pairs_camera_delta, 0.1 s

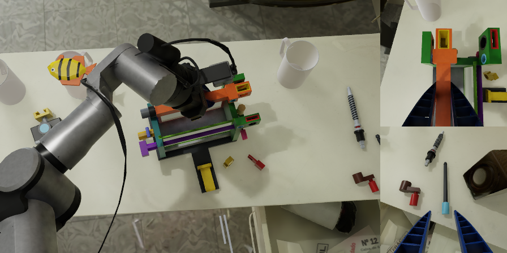R 528 151 1080, -29 -41 86, 92 -38 12, 41. L 40 -65 1052, 48 11 87, 28 92 -27, 22. Camera 1125, 0 -28 -96

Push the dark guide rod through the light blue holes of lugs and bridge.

R: position x=+7 y=+2 z=+2 rotation rx=-0.4 ry=+0.6 rz=+1.2 grip=-1 | L: position x=+0 y=+0 z=+0 rotation rx=+0.0 ry=+0.0 rz=+0.1 grip=-15
